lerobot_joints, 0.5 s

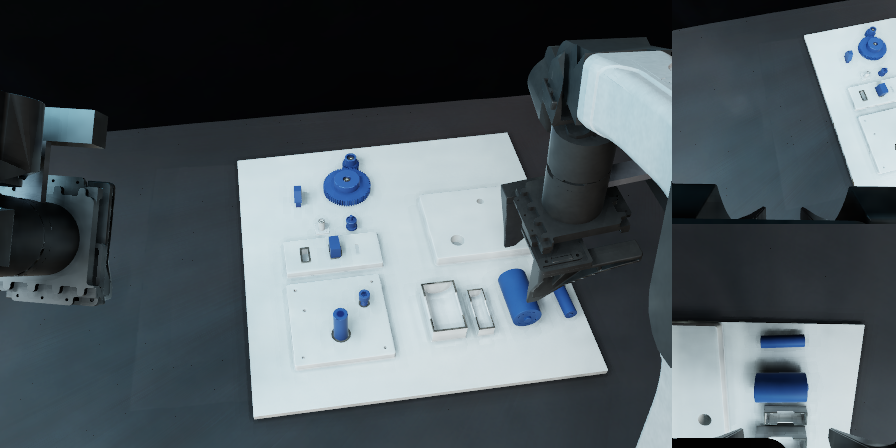R joints -6 102 81 -69 6 84, 322 -259 90, -1 -11 -99, -100 -1 1, 72. L joints -16 73 67 -46 0 0, 297 169 178, 59 -16 -79, -26 -97 0, 30. Camera -112 -3 708, 64 -9 -76, -15 -99 -2
{"right_j1.pos": -5.8, "right_j2.pos": 102.1, "right_j3.pos": 80.8, "right_j4.pos": -68.6, "right_j5.pos": 6.5, "right_j6.pos": 83.8, "right_grip.pos": 98, "left_j1.pos": -15.6, "left_j2.pos": 73.1, "left_j3.pos": 67.0, "left_j4.pos": -46.0, "left_j5.pos": 0.0, "left_j6.pos": -0.1, "left_grip.pos": 40}

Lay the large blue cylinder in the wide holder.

{"right_j1.pos": -5.9, "right_j2.pos": 104.6, "right_j3.pos": 79.9, "right_j4.pos": -65.2, "right_j5.pos": 7.9, "right_j6.pos": 83.9, "right_grip.pos": 100, "left_j1.pos": -15.6, "left_j2.pos": 73.1, "left_j3.pos": 67.0, "left_j4.pos": -46.0, "left_j5.pos": 0.0, "left_j6.pos": -0.1, "left_grip.pos": 40}
